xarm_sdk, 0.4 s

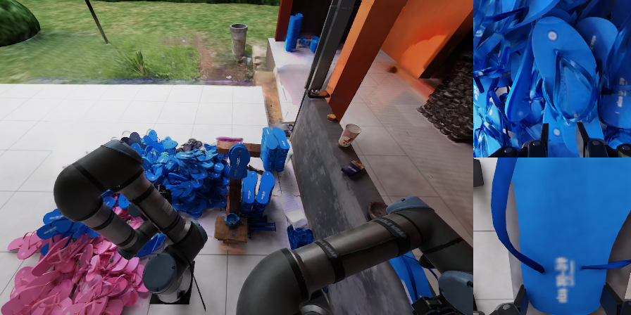R -108 -565 532, -26 -1 -97, 2 -100 0, 72. L 454 402 200, 68 -8 -73, -73 -17 -66, 30. Camera -112 -6 1205, 65 -1 -76, 1 -100 2
right.set_servo_cartesian([-107.9, -565.2, 531.8, 179.9, 14.8, 0.9])
right.set_gripper_position(697)
left.set_servo_cartesian([453.6, 402.1, 200.0, -138.1, -9.8, -86.0])
left.set_gripper_position(288)

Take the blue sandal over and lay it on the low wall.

right.set_servo_cartesian([-108.1, -565.2, 530.3, 179.8, 14.6, 0.9])
right.set_gripper_position(850)
left.set_servo_cartesian([455.4, 401.1, 198.7, -138.2, -9.8, -86.1])
left.set_gripper_position(292)
